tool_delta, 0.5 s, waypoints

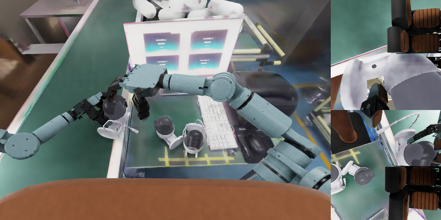R -105 404 331, 1 99 -17, 68 -13 -72, 123, tips -78 -50 122, -114 -187 106, -92 -203 99, -14 -81 60, 5 -91 52. L -205 501 363, 63 65 -41, 24 34 91, 82, tips -68 65 112, -94 165 114, -68 172 112, -12 82 61, 8 91 52. Base. Camera 692, -1 79 62, 100 1 0

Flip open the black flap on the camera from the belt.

R505498500500499499500t500500500i501501501m500501500r500499501l500500501 L499500500500500500455t500500500i500500500m500500500r500500500l500500501 B500500500
